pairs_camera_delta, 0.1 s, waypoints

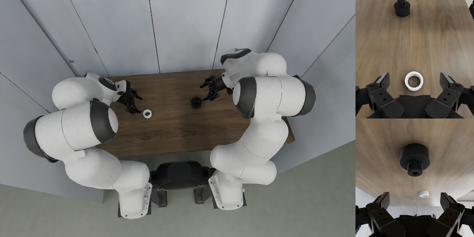R 145 -151 1122, -75 36 55, 8 88 -47, 85. L -212 -78 1083, 66 31 69, 8 88 -47, 85. Camera 1039, -2 -47 -88

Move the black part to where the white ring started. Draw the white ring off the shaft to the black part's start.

done
